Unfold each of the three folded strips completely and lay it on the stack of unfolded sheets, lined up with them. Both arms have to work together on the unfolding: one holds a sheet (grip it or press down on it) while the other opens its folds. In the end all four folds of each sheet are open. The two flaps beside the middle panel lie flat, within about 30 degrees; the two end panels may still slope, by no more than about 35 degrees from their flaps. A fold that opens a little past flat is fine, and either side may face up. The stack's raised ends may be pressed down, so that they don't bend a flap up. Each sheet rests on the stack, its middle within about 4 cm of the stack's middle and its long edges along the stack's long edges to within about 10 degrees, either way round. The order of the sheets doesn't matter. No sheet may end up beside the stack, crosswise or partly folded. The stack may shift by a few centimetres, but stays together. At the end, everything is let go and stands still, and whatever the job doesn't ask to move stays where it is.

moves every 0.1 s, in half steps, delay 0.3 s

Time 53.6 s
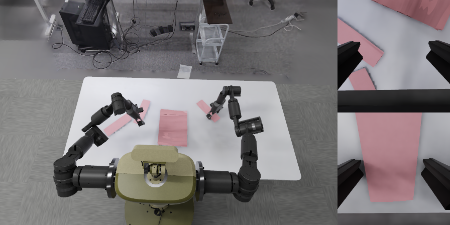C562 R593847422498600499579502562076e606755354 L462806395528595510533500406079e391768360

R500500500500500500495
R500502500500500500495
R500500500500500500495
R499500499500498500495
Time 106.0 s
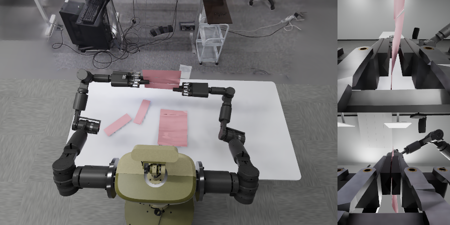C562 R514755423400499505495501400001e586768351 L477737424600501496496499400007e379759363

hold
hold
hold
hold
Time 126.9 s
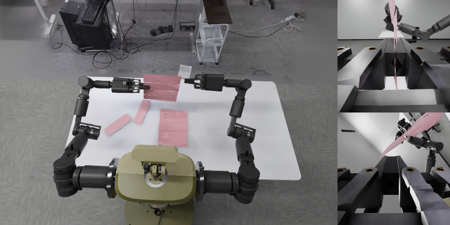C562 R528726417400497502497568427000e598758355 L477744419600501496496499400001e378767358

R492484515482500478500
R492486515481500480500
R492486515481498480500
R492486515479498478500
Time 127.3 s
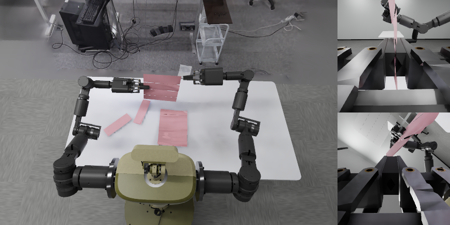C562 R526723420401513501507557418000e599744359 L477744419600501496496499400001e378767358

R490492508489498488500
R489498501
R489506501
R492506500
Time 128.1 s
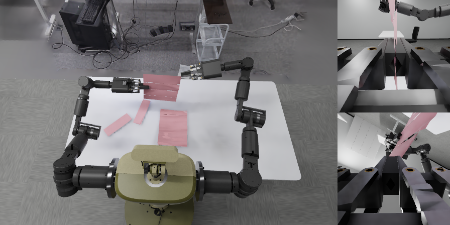C562 R523721423403526497514545412000e598727362 L476745419600501496496499400001e378767358

R497502500515498498500
R499500499531498498500
R499500499535496500500
R499502499537496501500
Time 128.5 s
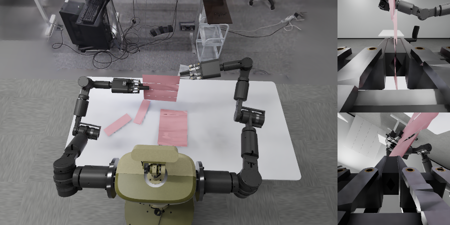C562 R522721423403526498515549414000e598729362 L476746419600502496496499400001e378768358

R499502499537496498500
R499504499537496498500
R499500499537496498500
R499502499535496500500
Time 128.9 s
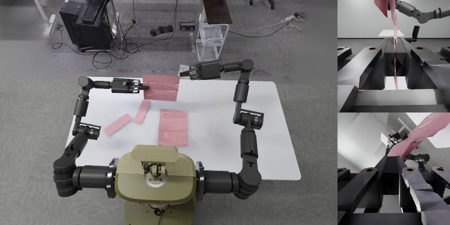C562 R522720423404526503517571432000e598735361 L476746419600502496496499400001e378768358

R497502497534496498500
R497502497535496497500
R500502497535496497500
R500502497535496497500
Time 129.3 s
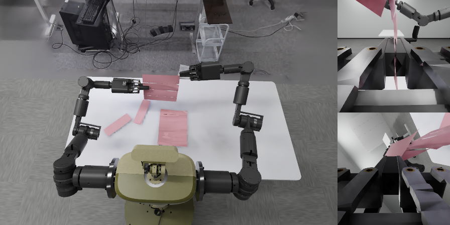C562 R522720423404526508519587454000e599740361 L476746419600502496496499400001e378768358

R497502497535496497500
R497502497535496497500
R498502496535496497500
R498502496535496497500
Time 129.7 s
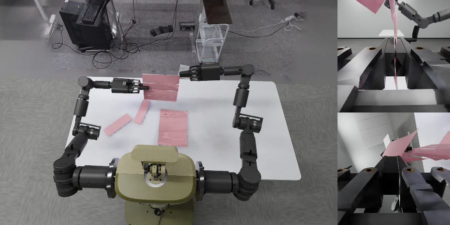C562 R522719422404525512523595480000e600744360 L476746419600502496496499400001e378768358

R498504496535498497500
R498504496535498497500
R497504497535496497500
R497504497534496495500
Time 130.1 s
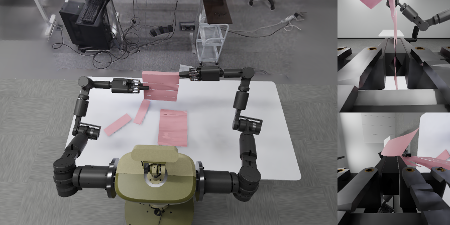C562 R522719421404524517525597507000e601748358 L476746419600502496496499400001e378768358

R498504496534496495500
R498504496534496495500
R500502497518498498500
hold
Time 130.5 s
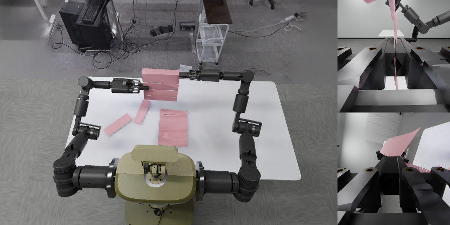C562 R521719421405522521528590533000e601752357 L476746419600502496496499400001e378768358

hold
hold
hold
hold
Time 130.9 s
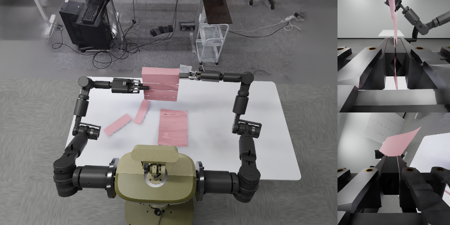C562 R521720421405521522528587541000e602754356 L476746419600502496496499400001e378768358

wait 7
R510504498
R523504499
R525504499
R514500499535492491540
R504500498570484485540
R500502500577484483534
R501500501577484483514
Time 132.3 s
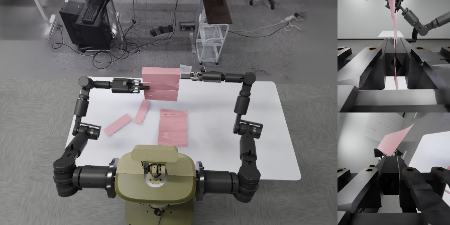C562 R524721420405522521530581551006e604754356 L477745419600501496496499400001e378767358

R498508496554484500500
R495514493531482517500
R494520492524482521500
R494516489524482521500
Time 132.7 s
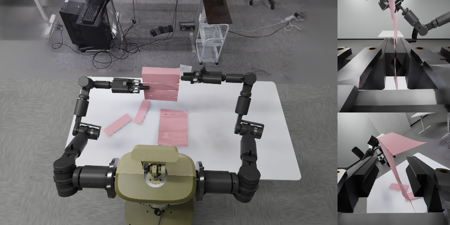C562 R525721420404519520526540588039e604756355 L477745419600501496496499400001e378767358

R494518489524482521500
R494518489524482521500
R484508494512490511500
R474500499
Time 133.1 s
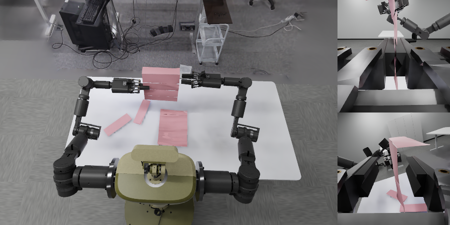C562 R524725418400501508508524597039e601761353 L477745419600501496496499400001e378767358

R472498501
R472498501
R473496506504500501500
R477496511507500501500
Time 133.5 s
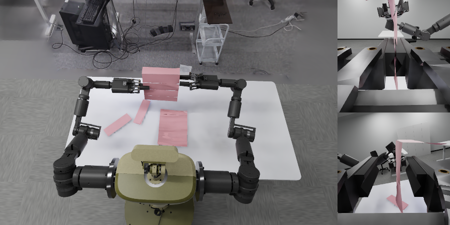C562 R520726417400496504503519598039e597762353 L477745419600501496496499400001e378767358

R486498509
R493494510506500500500
R494492513508502500500
R494490513
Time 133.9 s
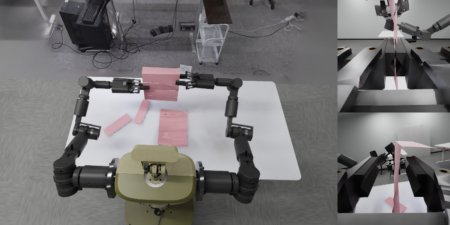C562 R515725419400495504503516599039e594761354 L477745419600501496496499400001e378767358

R496484507506500500500
R500476506507500498500
R502476504506500500500
R501480496507500501479
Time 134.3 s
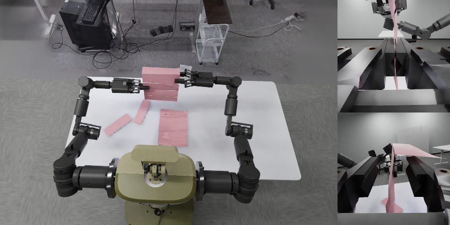C562 R514723421400495504504511599039e594758355 L477745419600501496496499400001e378767358

R499484489508500500479
R499484486515500498476
R499484486523502499493
R500490492513502501488
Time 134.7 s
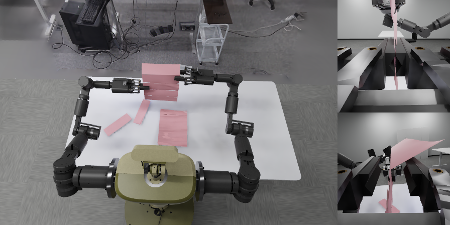C562 R514719420400496504504506600015e594756356 L477745419600501496496499400001e378767358

R500498497501500501494
hold
hold
hold
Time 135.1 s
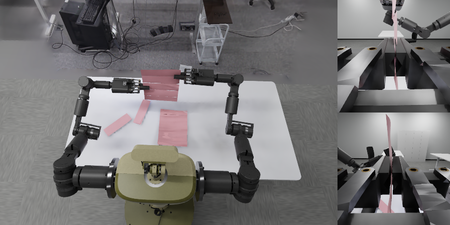C562 R514717418400496504504497600003e593757356 L477745419600501496496499400001e378767358

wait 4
R501500501501500499540
R501500501501500499540
R500500500500500500540
R499500499500500500540
R500500500500500500535
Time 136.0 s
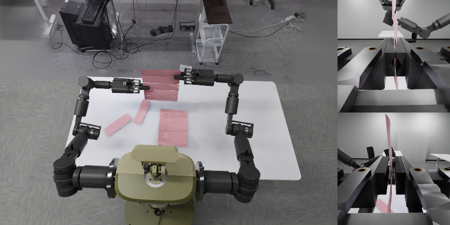C562 R514717418400496504504496600028e593757356 L477745418600501496496499400001e378767358

R500500500500500500525
R500500500500500500510
hold
hold
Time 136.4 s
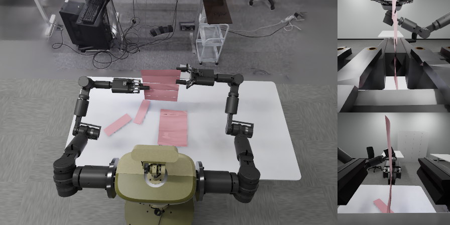C562 R514717418400496504504496600075e593757356 L477745418600501496496499400001e378767358

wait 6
R551506503e528494501
R647510498e581482497
R668506493e592478494
R589498494e549486496
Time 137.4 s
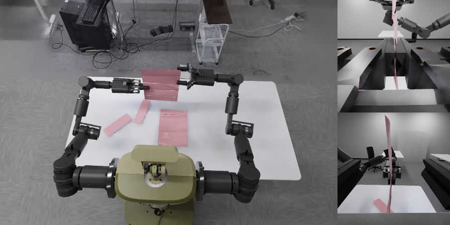C562 R517717418400496504504496600076e597756356 L477745418600501496496499400001e378767358

R520500496
R500500500
hold
hold
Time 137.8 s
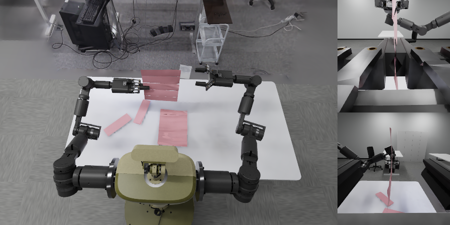C562 R539718417400495504504496600076e607754355 L477745418600501496496499400001e378768358

L501504501497500500499e500500500
L506516500490500502499e503506497
L510534498482498505499e507514493
L515552495475498507499e511522488
L519566493468498509499e515526486
L524578492461496511499e516528482
L526588489457496512499e517534478
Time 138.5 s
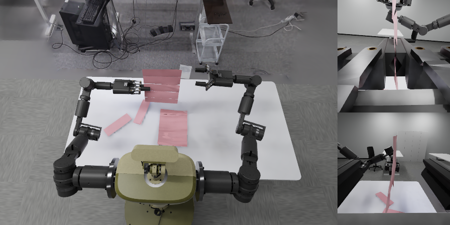C562 R539718417400496504504496600076e607754355 L479751418600503496497486401001e379770356

L527594482453494514499e520536475
L527598479450492514499e521540471
L527602476448492513499e522538469
L527604473447492514499e524538468
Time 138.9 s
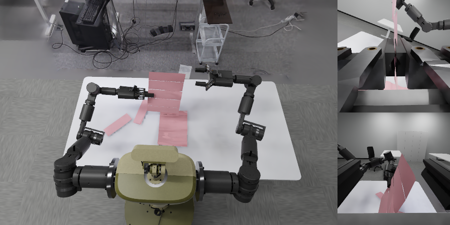C562 R539718417400496504504496600076e607754355 L484769416599512498503455411001e383777352

L528600469447490514499e524538465
L527596467448488513499e521538462
L525592466450486511499e522536461
L521586465452486511499e521534462
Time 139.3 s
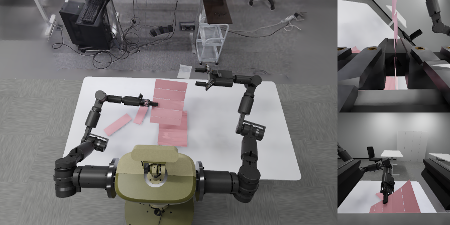C562 R539718417400496504504496600076e607754355 L490790410598521498515424437001e387785346

L521580465455488511499e521528465
L518570468459488509499e518524468
L515560471464488508499e517522469
L511552473469490507499e514518472
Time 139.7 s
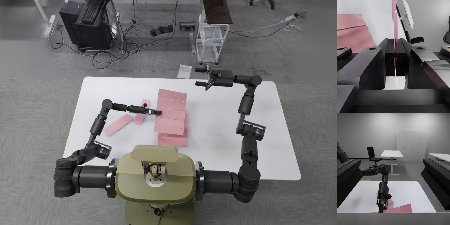C562 R539718417400496504504496600076e607754355 L494808403596529499527409470001e392792338

L510540477476492505499e512514478
L508528483483494504499e509510484
L505516491490496502499e505506491
L503506497e503502497
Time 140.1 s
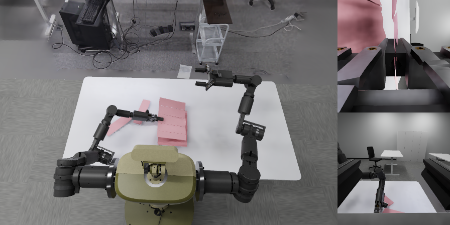C562 R539718417400496504504496600076e607754355 L497819398594533499533406494001e394795333

hold
hold
hold
hold
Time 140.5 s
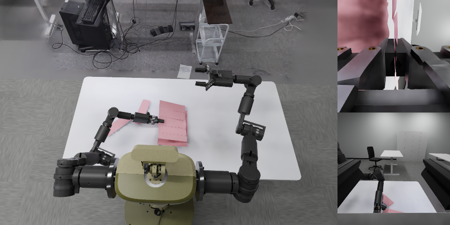C562 R539718417400496504504496600076e607754355 L498821397594534499534406499001e395796331

L500512500
L500524500
L500528500
L500524500
L500520500
L500518500e486498506
L500510500e486498506
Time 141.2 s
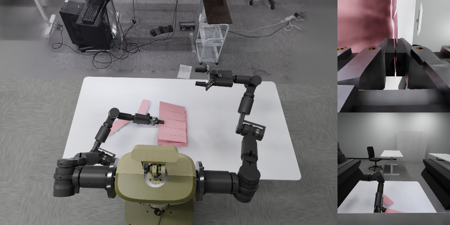C562 R539718417400496504504496600076e607754355 L498826397594535499534406498001e395796331

hold
L500502500500500500527
L500502500500500500527
L499502499500500500523
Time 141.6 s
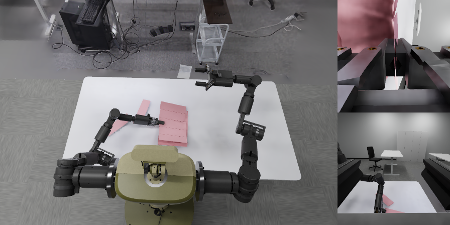C562 R539718417400496504504496600076e607754355 L498828397594533499533406499001e394796331

L500500500500500500507
hold
hold
hold
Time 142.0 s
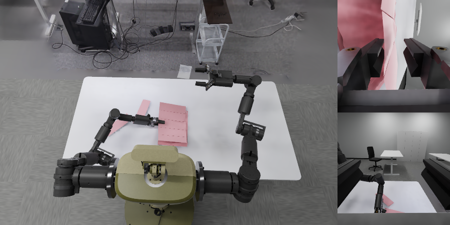C562 R539718417400496504504496600076e607754355 L498828397594534499534406499026e394796331

L500504500500500508500
L500506500500500518500
L500508500503500521500
L499508501503502521500
L494518500501502523500
L493524502503500524500
